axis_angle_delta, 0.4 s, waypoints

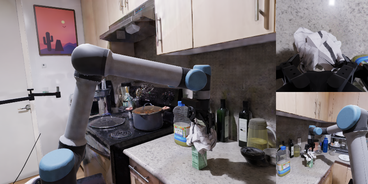R 621 -59 184, 0 9 -100, -4 99 9, 85. Camera 30 -668 473, 42 90 -11, 90 -42 -7

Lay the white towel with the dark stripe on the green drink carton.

position: 0.0 -0.4 0.0; gripper: 8.5
